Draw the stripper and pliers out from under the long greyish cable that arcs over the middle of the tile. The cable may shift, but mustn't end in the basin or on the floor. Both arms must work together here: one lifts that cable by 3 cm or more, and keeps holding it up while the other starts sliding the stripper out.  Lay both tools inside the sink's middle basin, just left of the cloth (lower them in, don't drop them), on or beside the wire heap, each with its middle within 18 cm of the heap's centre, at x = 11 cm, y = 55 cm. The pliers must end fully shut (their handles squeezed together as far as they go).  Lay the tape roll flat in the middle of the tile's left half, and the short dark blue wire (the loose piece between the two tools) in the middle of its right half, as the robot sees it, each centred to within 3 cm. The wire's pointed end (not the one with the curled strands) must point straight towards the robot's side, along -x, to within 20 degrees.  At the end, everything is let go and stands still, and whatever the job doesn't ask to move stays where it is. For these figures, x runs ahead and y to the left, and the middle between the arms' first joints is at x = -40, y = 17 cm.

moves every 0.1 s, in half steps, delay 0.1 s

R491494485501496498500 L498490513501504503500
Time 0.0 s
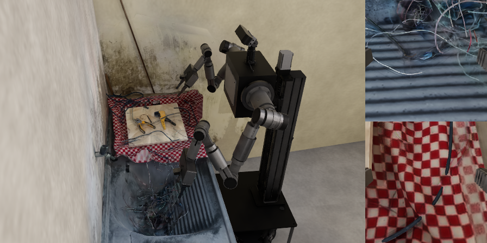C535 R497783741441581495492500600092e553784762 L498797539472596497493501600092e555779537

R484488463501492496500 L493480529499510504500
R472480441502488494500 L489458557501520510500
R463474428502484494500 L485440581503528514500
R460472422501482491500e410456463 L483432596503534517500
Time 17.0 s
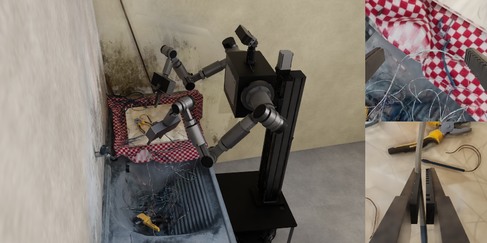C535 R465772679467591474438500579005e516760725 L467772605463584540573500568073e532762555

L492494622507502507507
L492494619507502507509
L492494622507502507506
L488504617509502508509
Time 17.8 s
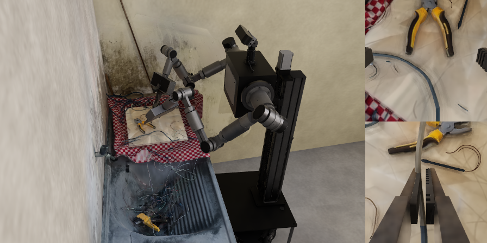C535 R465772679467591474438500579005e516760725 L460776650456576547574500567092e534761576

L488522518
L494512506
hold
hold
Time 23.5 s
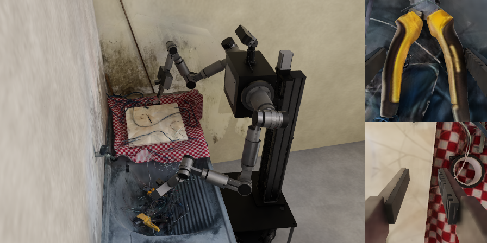C535 R468779723471596493479501598026e519765743 L469833567456580541568500574067e571785531

R500498581502520494500
R500498555501514496500
R501498532501508498500
R500500514
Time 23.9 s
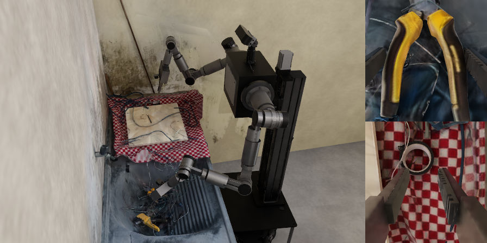C535 R468779736474596497491500600026e518764750 L469833567456580541568500574067e571785531

R499500504
hold
hold
L500500500500500500516
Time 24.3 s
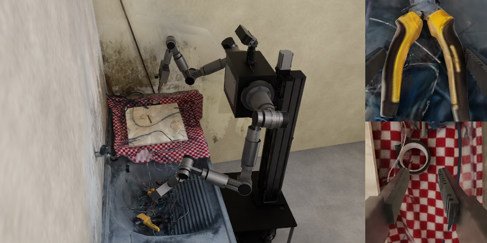C535 R468779736474597498491500600026e518764750 L469833567456580541568500574067e571785531

L500500500500500500516
L500500500500500500512
hold
hold
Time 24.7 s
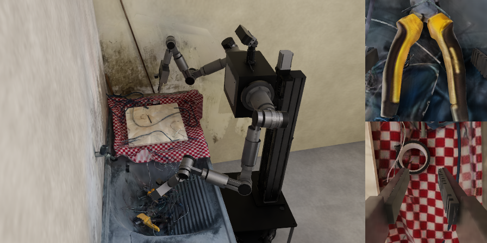C535 R468779736474596498491500600026e519764751 L469832567456580541568500574082e571785531

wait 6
R496514499 L504482498
R492526502 L506464494
R483544503 L513438484
R478558505 L518418476498498499500
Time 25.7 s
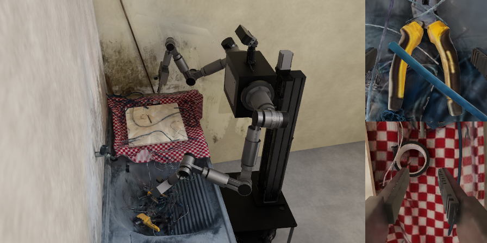C535 R466784737474596498491500600026e521767751 L470824566456580541568500573082e570784529

R483554503 L522414459496494495500
R489542502 L525416447493490493500
R493536500 L527416441493488493500
R496532499 L527418441494490494500
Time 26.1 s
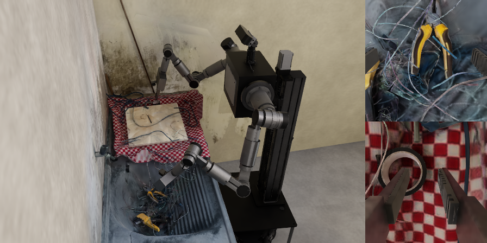C535 R463794738474596498492500600026e526771751 L475806555457583535563500578082e566779523

R497528501 L524424444493490493500
R499522502 L521432449494490494500
R500510500500500500474 L514452464498494496500
R500502500500500500474 L509472479497496498500
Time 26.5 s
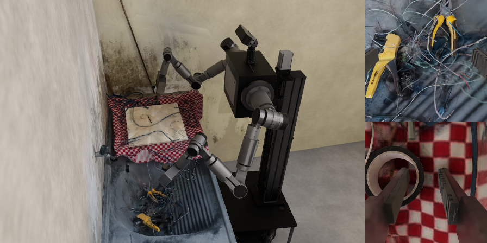C535 R462798738474597498492500600016e528773751 L480792545458586529558500582082e562774517

R500500500500500500484 L504486491
R500500500500500500493 L501496498
R500500500500500500493
R500500500500500500493
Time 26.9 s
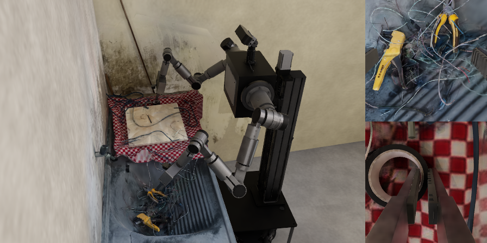C535 R462798738474597498492500600007e528773752 L480790544459587528557500582082e561772516

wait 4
R510496511
R519490522
R517466518
R513442513
R508434477
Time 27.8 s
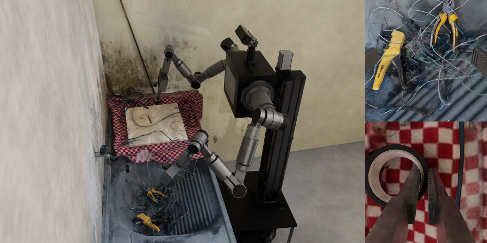C535 R466792741474597498492500600007e526771751 L480790544459587528557500582082e561772516

R505434441
R505450405
R503466385500496500493
R503480375500492500493
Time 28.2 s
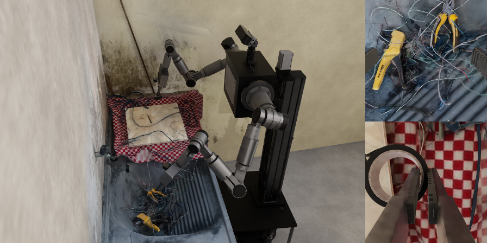C535 R467781723474597498491500600007e519765741 L480790544459587528557500582082e561772516

R502492372500490500493
R502496372500490500493
R505498372500488500493
R503498375500490500493
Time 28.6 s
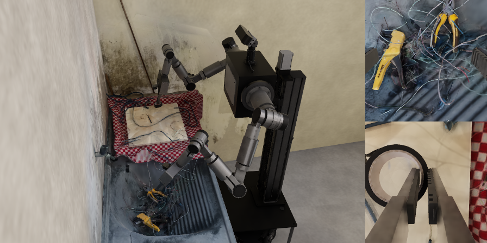C535 R467780697475597496484500599007e518761724 L480790544459587528557500582082e561772516

R503498371500490500493
R503502371500488500493
R502506372499488502493
R501530400499492502493
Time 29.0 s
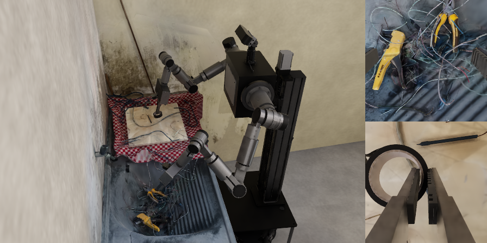C535 R468781669475597494476500597007e520757709 L480790544459587528557500582082e561772516

R499554425e537510455
R499556458e534516470
R501546479
R499536494
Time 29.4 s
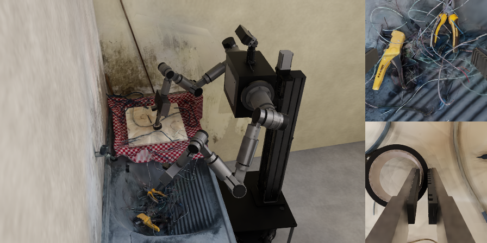C535 R467791659475597493475500597007e526758701 L480790544459587528557500582082e561772516

R500526500
R500514500
R500504500
hold
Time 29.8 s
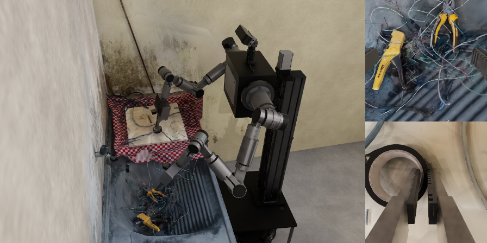C535 R467794658475597493474500597007e527760702 L480790544459587528557500582082e561772516

hold
R500500500500500500519
R500500500500500500519
R500500500500500500513
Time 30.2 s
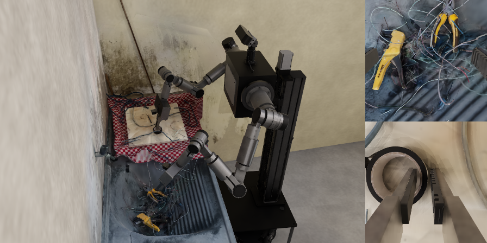C535 R467794658475597493474500597025e527760702 L480790544459587528557500582082e561772516

hold
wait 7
R504482501
R506466502
R503452509499506497500
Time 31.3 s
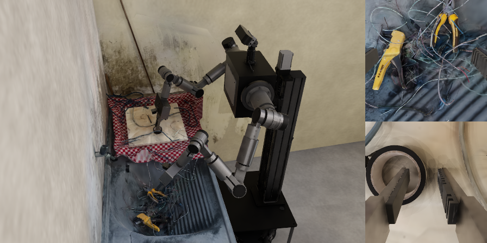C535 R467792659475597494475500597025e526758701 L480790544459587528557500582082e561772516

R502442518499514494500
R496462524493540486500
R492482526486566477500
R489492531486572474500e487466487
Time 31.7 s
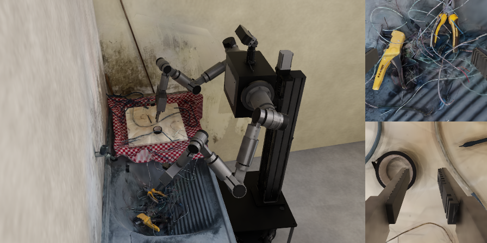C535 R467783664484598494505507600025e522752700 L480790544459587528557500582082e561772516

R488498537486574474500e484468495
R486500536486574474500
R483502537487574472500
R479506536487574472500
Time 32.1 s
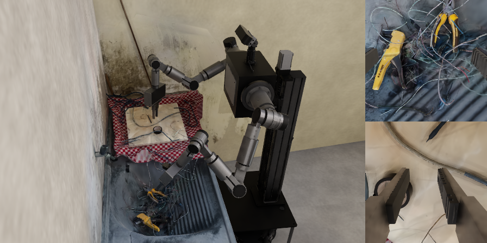C535 R465783671500599489559509580025e518746701 L480790544459587528557500582082e561772516

R476508537488572475500
R470512538490560479500
R466518537490550482500
R473516527493536488500
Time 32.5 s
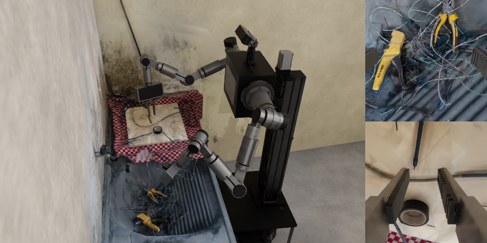C535 R458787680509597478592501540025e513742707 L480790544459587528557500582082e561772516

R484512513495520492500
R494506506498508496500
R498500503
hold
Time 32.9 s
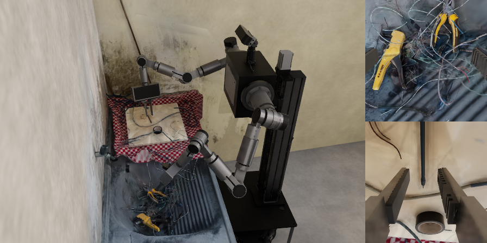C535 R456788681510597476594499534025e511741710 L480790544459587528557500582082e561772516

hold
hold
R499514497500502500491
R501530496500502500491
R501530498500500500493
